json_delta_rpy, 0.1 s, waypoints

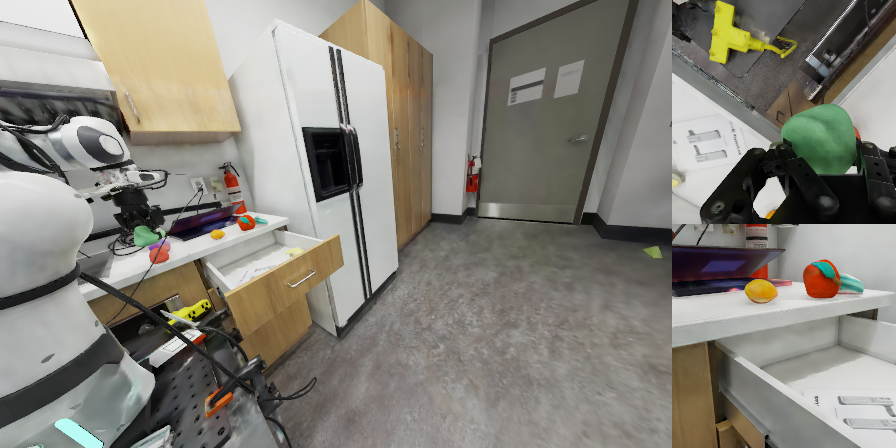R 119 409 309, 0 0 -100, -69 73 0, 53. Camera 193 -447 452, 62 72 -31, 72 -68 -15

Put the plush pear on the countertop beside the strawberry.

{"arm": {"position": {"x": -36.5, "y": 34.2, "z": 0.0}, "rotation": {"roll": 0.0, "pitch": 0.2, "yaw": -0.1}, "grip": 0.14}}
